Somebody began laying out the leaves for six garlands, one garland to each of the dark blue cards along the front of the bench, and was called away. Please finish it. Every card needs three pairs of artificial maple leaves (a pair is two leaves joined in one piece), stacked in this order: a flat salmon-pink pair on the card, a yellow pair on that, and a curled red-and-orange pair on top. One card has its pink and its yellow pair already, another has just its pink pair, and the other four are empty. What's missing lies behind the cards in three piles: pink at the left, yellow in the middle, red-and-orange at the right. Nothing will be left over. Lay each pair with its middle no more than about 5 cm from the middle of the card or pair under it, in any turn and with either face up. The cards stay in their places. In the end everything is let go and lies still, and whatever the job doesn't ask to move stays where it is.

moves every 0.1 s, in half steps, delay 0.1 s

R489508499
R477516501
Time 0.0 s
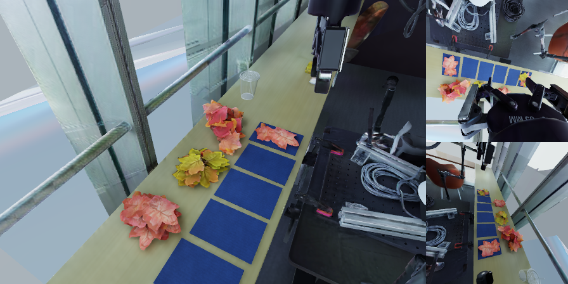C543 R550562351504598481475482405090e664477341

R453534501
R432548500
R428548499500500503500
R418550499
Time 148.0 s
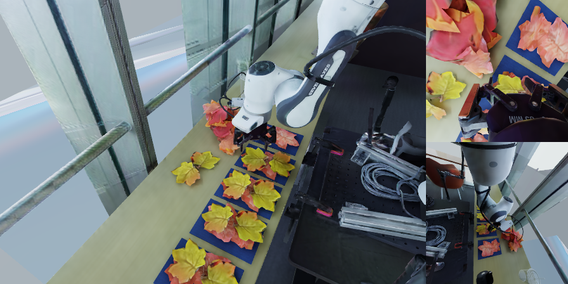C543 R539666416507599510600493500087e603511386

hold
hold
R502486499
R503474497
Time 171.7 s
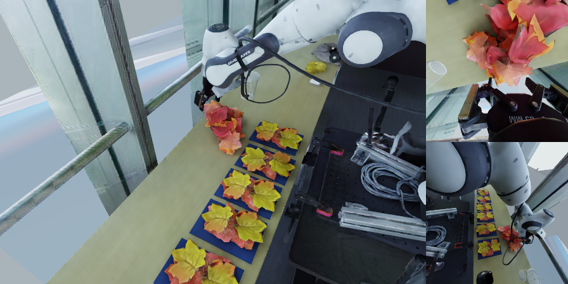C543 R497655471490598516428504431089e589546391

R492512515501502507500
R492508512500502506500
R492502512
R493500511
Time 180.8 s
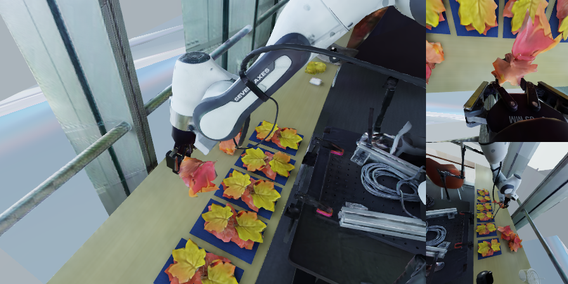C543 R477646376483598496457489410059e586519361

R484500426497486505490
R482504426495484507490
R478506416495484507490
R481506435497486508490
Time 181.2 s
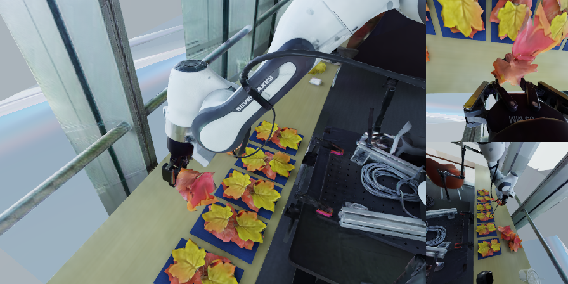C543 R476646365482598493462487408059e585519358

R478510432497486508490
R476514426497484508490
R472516416495482510490
R475514434497486508490
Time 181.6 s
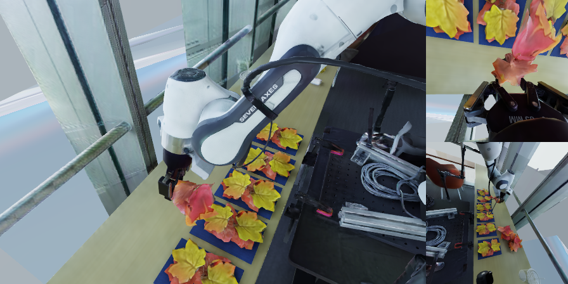C543 R474646353481598490468485406059e585519355

R471514430497486508490
R467514428495486510490
R462514416495484510490
R464512433495486510490
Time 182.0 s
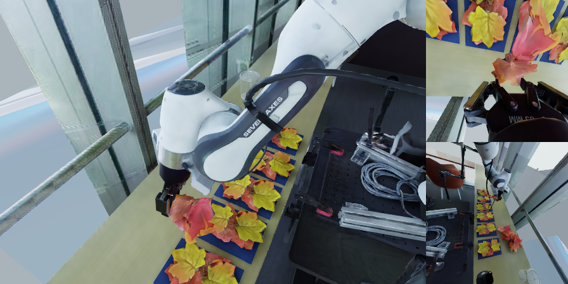C543 R473647342481597488474483405059e584521352

R461512430495486510490
R460514426495484510490
R457514416495484510490
R461514433495486510490
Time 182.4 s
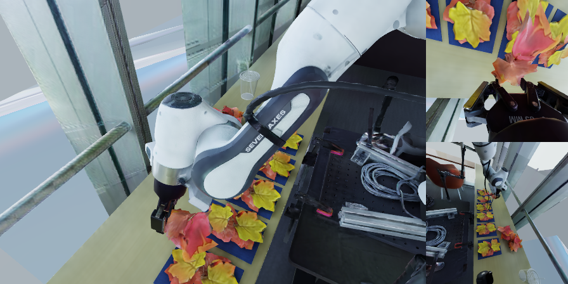C543 R471648331480597485480481404059e583523349

R460514429495486510490
R459514425493486511490
R455514414493484511490
R460512432495488510490
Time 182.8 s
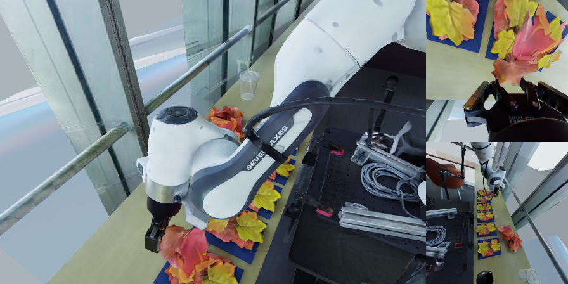C543 R469649319479596482486478403059e581526346

R459514427495488510490
R459516425493486511490
R457516413493484511490
R461516433495488510490
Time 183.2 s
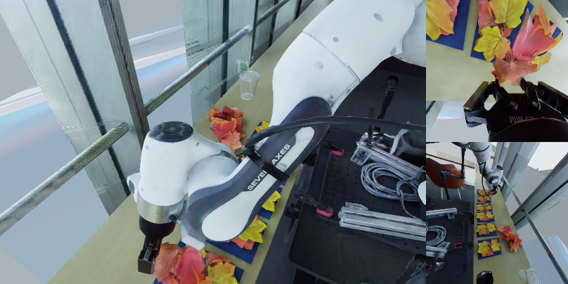C543 R467650308478595479492477403059e580530342

R460518429495488510490
R459520425495490510490
R457522419495490510490
R458528415494490508490
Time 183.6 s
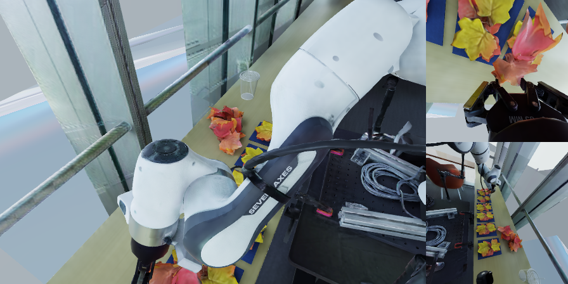C543 R464652297477594476498475403059e578535338

R459530419495492507490
R464528439497496505490
R467528452
R469528464
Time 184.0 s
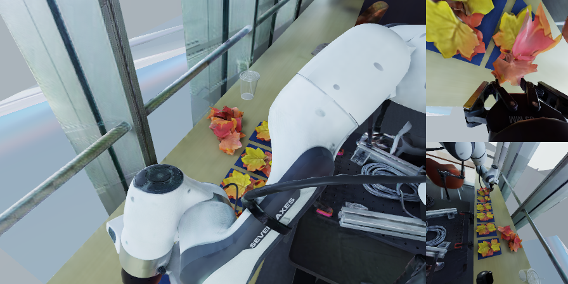C543 R462655285476593474503474404059e577542333

R471528472
R473528481
R475528490
R478528495
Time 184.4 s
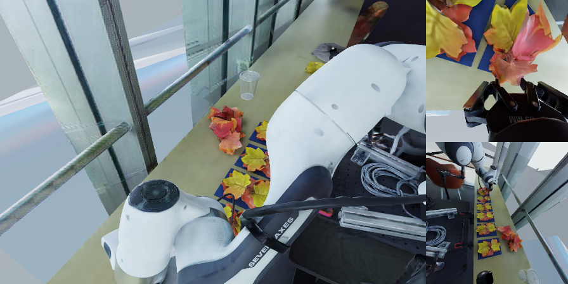C543 R461658280476593473503473404059e577548331

R479526500
R481524503
R483524504
R483522504
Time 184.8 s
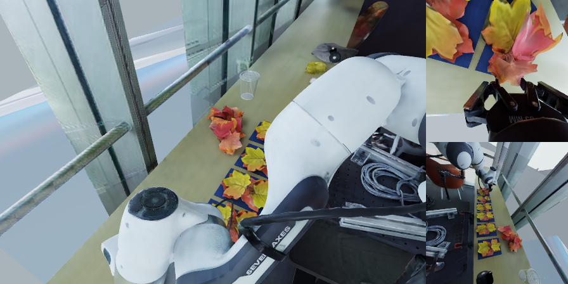C543 R460661279475593473503473404059e577552330

R484518506
R484512506
R484508506
R484506506
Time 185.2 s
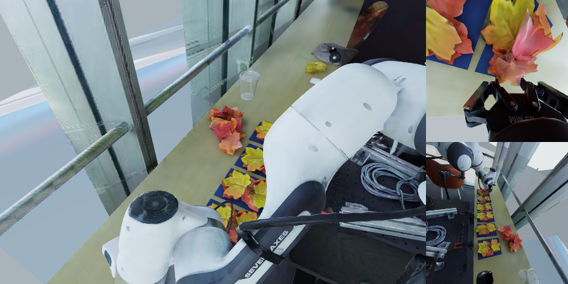C543 R460663279475593473503473404059e576554330

R487506506
R487506506
R490506506
R493506504
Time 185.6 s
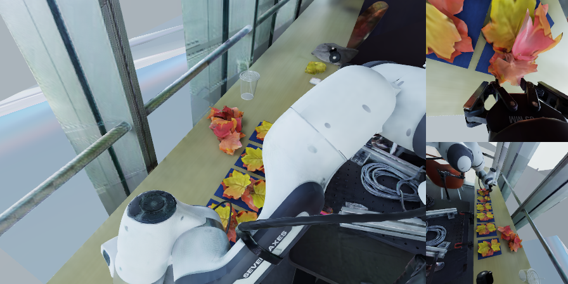C543 R459663279475593473503473404059e576555330

R496504501
hold
hold
hold
